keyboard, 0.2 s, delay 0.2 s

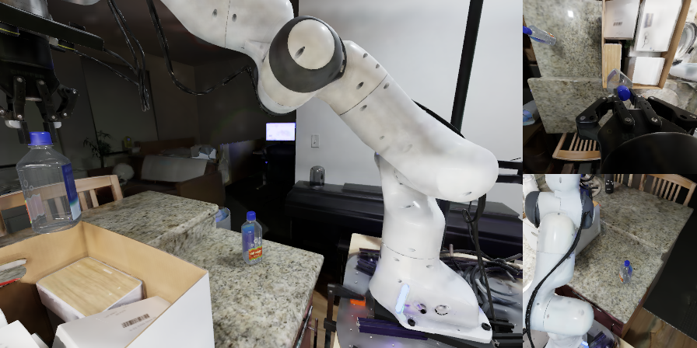R -393 18 377, -1 100 -3, -42 -3 -90, 30. Camera 478, 0 24 97, 100 2 0

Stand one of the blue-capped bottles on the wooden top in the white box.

> x30
